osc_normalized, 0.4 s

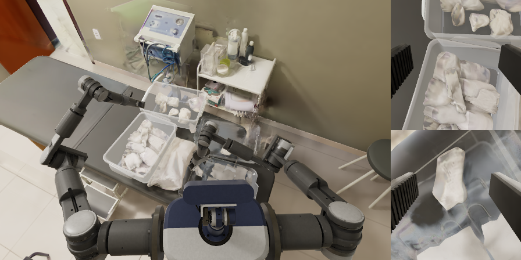R 431 32 75, 12 7 -99, 53 -85 1, 65. L 662 344 352, 55 -15 -82, -28 -96 -1, 73. Camera -134 47 1276, 56 0 -83, -3 -100 -2

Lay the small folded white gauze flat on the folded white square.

[-0.010, 0.010, -0.121, 0.000, 0.000, 0.000, -0.71, 0.000, 0.000, 0.000, 0.000, 0.000, 0.000, -1.00]
